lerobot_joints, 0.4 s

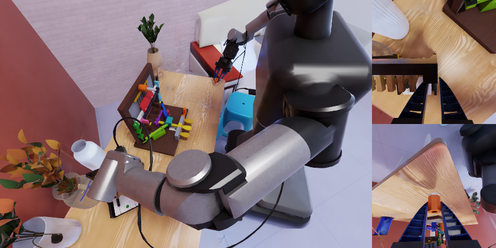R joints 16 -80 22 -77 -140 46 -23, 212 -455 56, 27 42 -87, -84 54 0, 27. L joints -74 63 -92 -57 -62 -51 -39, 490 331 117, 16 -21 -96, -79 -62 0, 22. Camera 220 458 796, 13 -55 -83, -97 -22 -1
{"right_j1.pos": 15.8, "right_j2.pos": -80.1, "right_j3.pos": 22.4, "right_j4.pos": -76.7, "right_j5.pos": -139.7, "right_j6.pos": 45.5, "right_j7.pos": -23.2, "right_grip.pos": 26, "left_j1.pos": -74.5, "left_j2.pos": 63.1, "left_j3.pos": -91.9, "left_j4.pos": -56.9, "left_j5.pos": -62.5, "left_j6.pos": -50.9, "left_j7.pos": -38.9, "left_grip.pos": 22}

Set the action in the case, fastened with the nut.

{"right_j1.pos": 15.8, "right_j2.pos": -80.1, "right_j3.pos": 22.4, "right_j4.pos": -76.7, "right_j5.pos": -139.7, "right_j6.pos": 45.5, "right_j7.pos": -23.2, "right_grip.pos": 0, "left_j1.pos": -72.6, "left_j2.pos": 59.7, "left_j3.pos": -91.5, "left_j4.pos": -52.8, "left_j5.pos": -61.8, "left_j6.pos": -50.0, "left_j7.pos": -37.2, "left_grip.pos": 21}
